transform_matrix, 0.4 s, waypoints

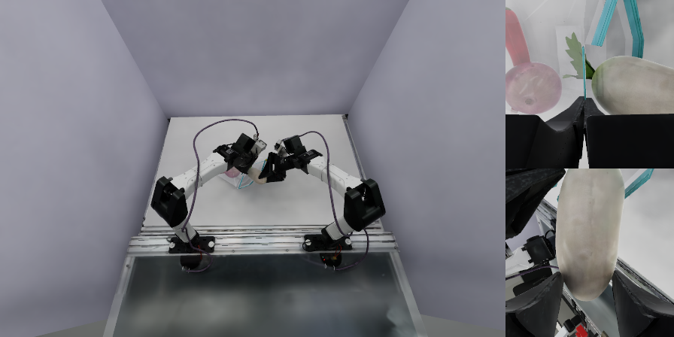R 252 -27 169, 9 78 -63, -1 -63 -78, 46. L 314 53 148, 42 -29 -86, -66 -75 -7, 1. Camera -152 13 951, 50 1 -87, -1 -100 -2
right matrix: 0.996 -0.011 0.088 0.252 -0.076 -0.627 0.776 -0.027 0.046 -0.779 -0.625 0.169; gripper: 0.046
left matrix: 0.623 -0.658 0.424 0.314 -0.593 -0.750 -0.293 0.053 0.510 -0.069 -0.857 0.148; gripper: 0.001

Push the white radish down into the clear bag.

right matrix: 0.993 -0.038 0.114 0.268 -0.115 -0.585 0.803 -0.021 0.037 -0.810 -0.585 0.149; gripper: 0.036
left matrix: 0.621 -0.663 0.418 0.313 -0.599 -0.745 -0.294 0.053 0.506 -0.068 -0.860 0.147; gripper: 0.000
